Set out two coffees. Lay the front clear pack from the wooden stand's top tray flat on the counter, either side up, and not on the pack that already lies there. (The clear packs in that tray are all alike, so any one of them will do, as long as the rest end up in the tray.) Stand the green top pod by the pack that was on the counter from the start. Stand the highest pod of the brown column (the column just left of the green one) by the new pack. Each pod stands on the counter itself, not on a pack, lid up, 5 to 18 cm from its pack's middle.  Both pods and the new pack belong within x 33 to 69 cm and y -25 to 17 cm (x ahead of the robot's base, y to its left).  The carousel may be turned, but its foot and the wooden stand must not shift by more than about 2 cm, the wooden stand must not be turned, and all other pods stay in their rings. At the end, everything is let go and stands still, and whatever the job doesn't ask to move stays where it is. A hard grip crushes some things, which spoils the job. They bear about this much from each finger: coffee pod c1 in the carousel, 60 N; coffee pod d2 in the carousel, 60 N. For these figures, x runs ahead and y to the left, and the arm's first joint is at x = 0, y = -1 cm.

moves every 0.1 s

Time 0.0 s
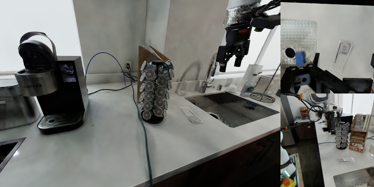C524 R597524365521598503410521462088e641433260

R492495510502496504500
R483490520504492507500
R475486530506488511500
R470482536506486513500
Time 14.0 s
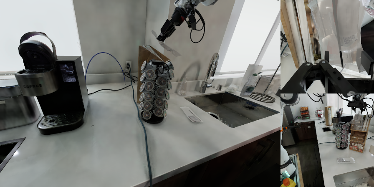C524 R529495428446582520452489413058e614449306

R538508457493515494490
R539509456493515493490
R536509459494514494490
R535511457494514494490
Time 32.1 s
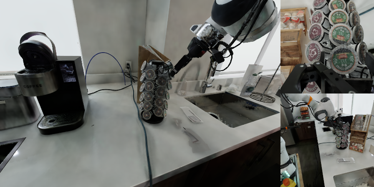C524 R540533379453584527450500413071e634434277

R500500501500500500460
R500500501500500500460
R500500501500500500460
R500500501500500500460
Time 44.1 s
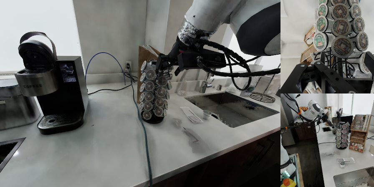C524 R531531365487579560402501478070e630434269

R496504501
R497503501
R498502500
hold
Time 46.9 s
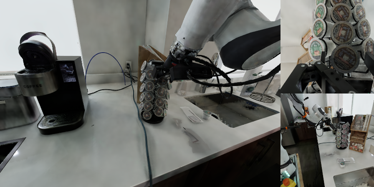C524 R529541372487579560402500478070e624436278

R500502501500500500460
R499501500500500500460
R499500500500500500460
R499500500500501500460
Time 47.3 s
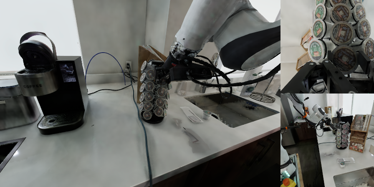C524 R529541372486579560403500478050e624436279

R500500500500501500460
R500500500500501500460
R500500500500500500460
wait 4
R502497494
R503495487
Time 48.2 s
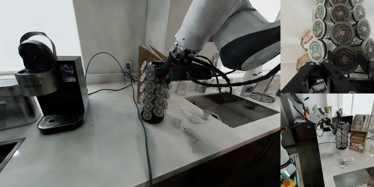C524 R529541372486579560402500478050e624436279

R506490476
R510486466
R517484454498502500490
R524483447496504500490
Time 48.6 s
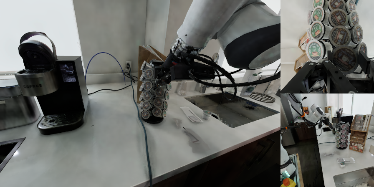C524 R527540367485579559403498477050e625435276

R525486456496503499490
R530493456491506499490
R534501455485508500490
R530504463487507500490
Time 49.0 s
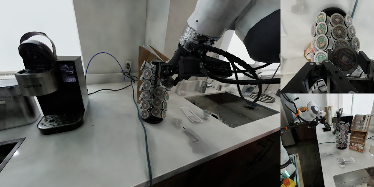C524 R531537354487585551401494485050e631434267

R530507464485507501490
R530511464482508501490
R529517465478510502490
R527520468477511502490
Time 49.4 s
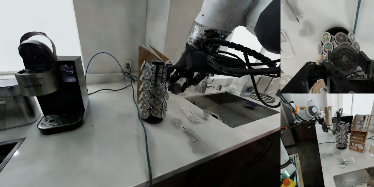C524 R537541346489592536401490496050e635433264

R524523473476511503490
R521526476476511503490
R517529479475511504490
R514532482475510504490
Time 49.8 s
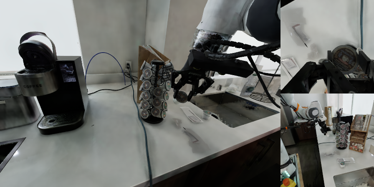C524 R542548341488598516402486512050e635433267

R511535484475510504490
R509536487474510504490
R506536489474511504490
R503535491474511505490
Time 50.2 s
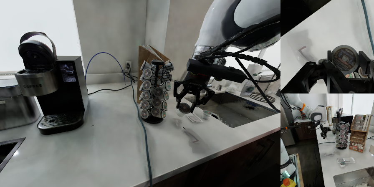C524 R545558339485599496404487526050e632434272

R500536492474511505490
R499537493474511505490
R499541494475510505490
R498544495476510506490
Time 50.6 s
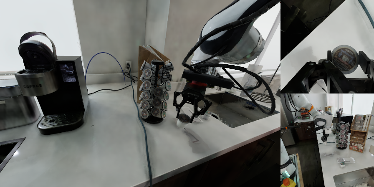C524 R547569337480595475409491540050e624436281

R498536497481507505490
R497535498485505504490
R496531497489504504490
R494528496490504504490
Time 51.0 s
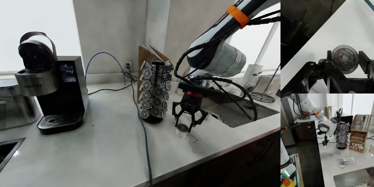C524 R548582337475589462412496548050e615441291

R495520496492503504490
R495517497494502504490
R495513497495501504490
R494510496496500504490
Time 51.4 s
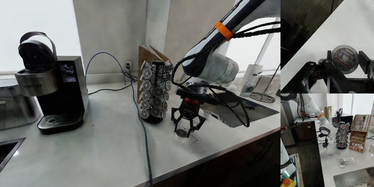C524 R548589337474587459413498550050e610445295

R494508496497500504490
R494507496497500504490
R494506496498501504490
R495507497498501503490
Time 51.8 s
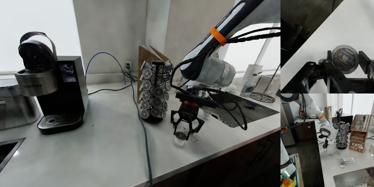C524 R548592336474587457413498549050e608446297

R495507497498501503490
R495505498499501503490
R495502499499501504490
R495500499499501504490
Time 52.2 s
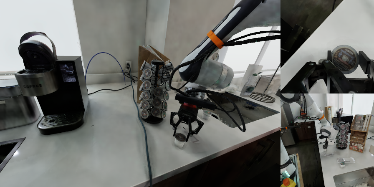C524 R548594336474586457413499549050e607447298

R496499498499501503490
R496499498499501503490
R496499498499501503490
R497499498500501503490
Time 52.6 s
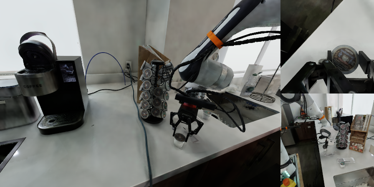C524 R547594336473586457413498550050e607447299

R498499499
hold
hold
R501499498
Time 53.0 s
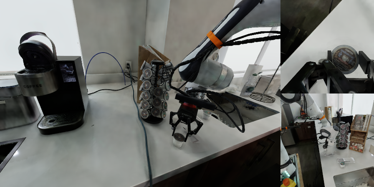C524 R546594336471585457414496550050e608448299

R501500498
R502500498
R502499498
R502499498
R502499498
R502499498
R502499498
R502499499
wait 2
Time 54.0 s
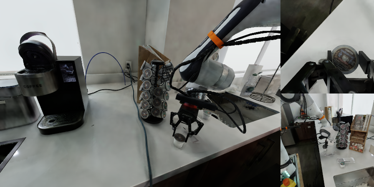C524 R547594336471586457414496550050e608447299

hold
hold
hold
R499499501500500500523
R499499501500500500523
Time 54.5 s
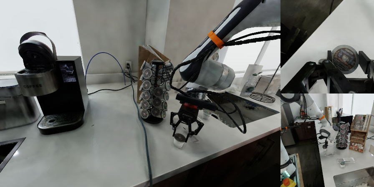C524 R547594336471586457414496550052e608447299

R499499501500500500523
R499499501500500500517
R499499501500500500509
hold
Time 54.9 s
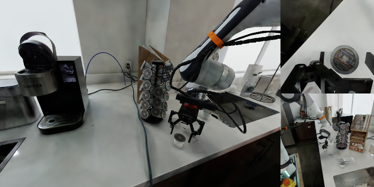C524 R547594336471586457414496550072e608447299

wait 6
R500493501
R501485501
R502468502
R503454502
R505441501
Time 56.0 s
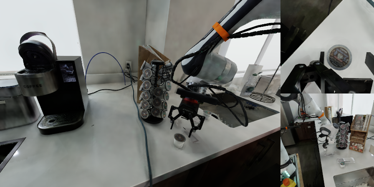C524 R546588337471586458413495550072e611445296

R506433501
R507429500
R508429499
R508450498
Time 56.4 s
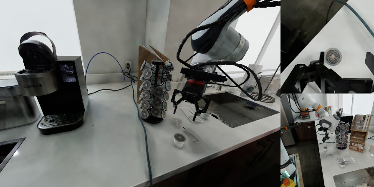C524 R547566339470586458413494550072e621439287

R507471498
R506490497498501498500
R506501497497500497500
R506505497497500497500
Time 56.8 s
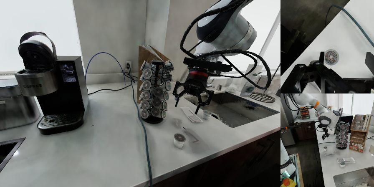C524 R547560339470586458414494550072e624437284

R506505497497500497500
R504504499
R502503500
R500502501
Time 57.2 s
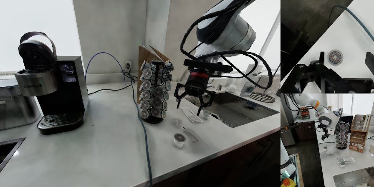C524 R549562338471585457414497550072e624437285

hold
R498499501
R497498502
R497498502
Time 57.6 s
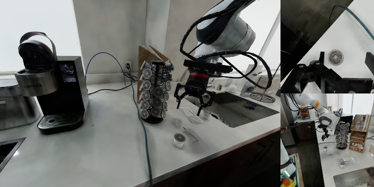C524 R549562338472585456414497550072e624437285

R498499502
hold
hold
hold
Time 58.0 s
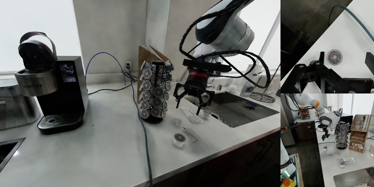C524 R548561339472585456414497550072e624437285

hold
hold
hold
hold
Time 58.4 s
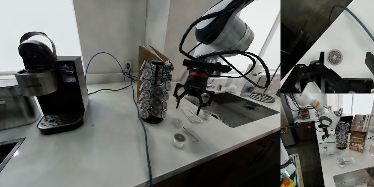C524 R548562339472585456414497550072e624437285

hold
hold
hold
hold
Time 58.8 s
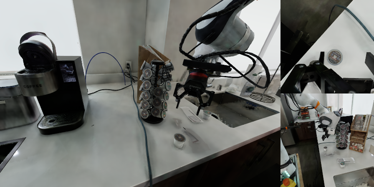C524 R548562339472585456414497550072e624437285

hold
hold
hold
hold
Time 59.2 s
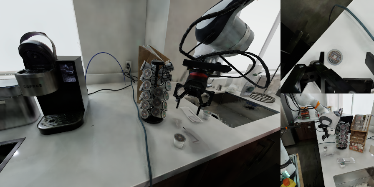C524 R548562339472585456414497550072e624437285

done
